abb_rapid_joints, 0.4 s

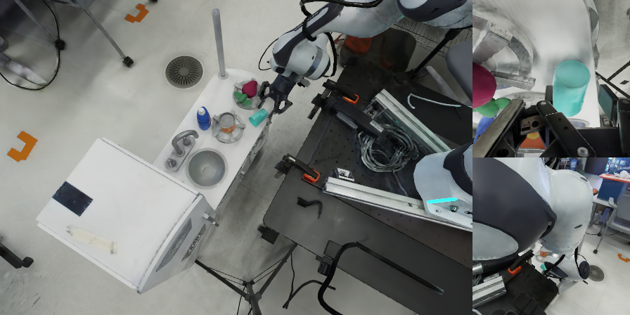R joints -44 89 22 -83 25 150 -140, 520 -82 44, 13 63 -77, -97 23 2, 52. Camera 355 393 1060, 15 -24 -96, -84 -53 0
MoveAbsJ [-44.2,89.0,22.4,-83.3,25.2,150.3,-140.5], vmax, fine, tool0;
g_MoveTo 51.8;

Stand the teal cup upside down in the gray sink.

MoveAbsJ [-47.5,96.5,24.7,-75.5,25.9,145.9,-143.8], vmax, fine, tool0;
g_MoveTo 52.5;
